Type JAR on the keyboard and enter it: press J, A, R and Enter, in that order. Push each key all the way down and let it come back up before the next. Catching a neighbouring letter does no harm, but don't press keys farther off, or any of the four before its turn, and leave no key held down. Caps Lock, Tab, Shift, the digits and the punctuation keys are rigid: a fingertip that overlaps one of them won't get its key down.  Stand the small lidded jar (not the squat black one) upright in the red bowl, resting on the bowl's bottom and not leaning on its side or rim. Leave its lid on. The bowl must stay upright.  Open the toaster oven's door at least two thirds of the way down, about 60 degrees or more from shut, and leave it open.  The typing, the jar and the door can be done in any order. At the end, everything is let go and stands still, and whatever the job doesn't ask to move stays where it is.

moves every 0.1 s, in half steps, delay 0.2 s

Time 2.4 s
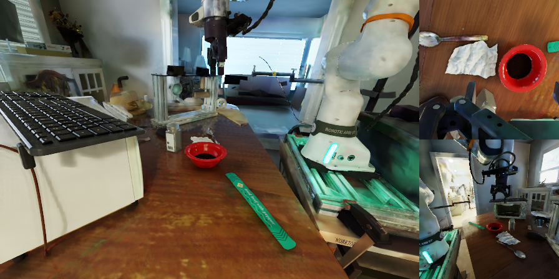C524 R503516410510599491526489404089e608411394

R432534486506486508500
R430542487505488506500
R429546490505490504500
R421552487505490504500
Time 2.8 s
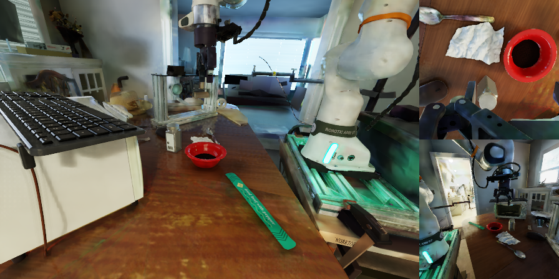C524 R494521407506600494532492405089e600411394

R435544491504492503500
R434550490504492503500
R432552491504492503500
R433554488504492503500
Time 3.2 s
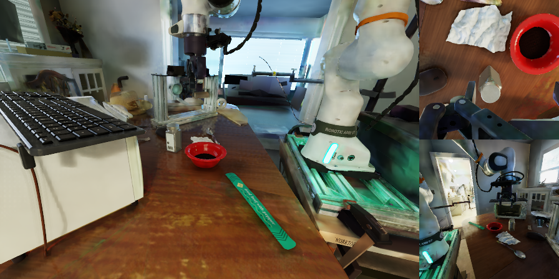C524 R485528405504600496535495406089e591412393

R437550488504492503500
R445544490504494503500
R452536494504494503500
R460528496504494503500
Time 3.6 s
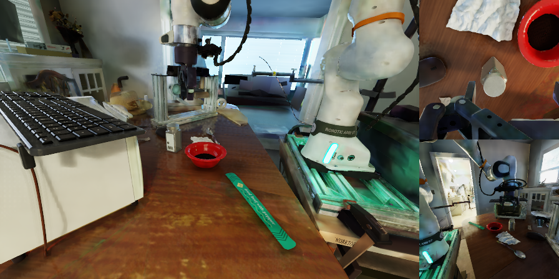C524 R477536403502600498538497407089e581415393

R467522497504494503500
R472518499
R475516500
R478516500
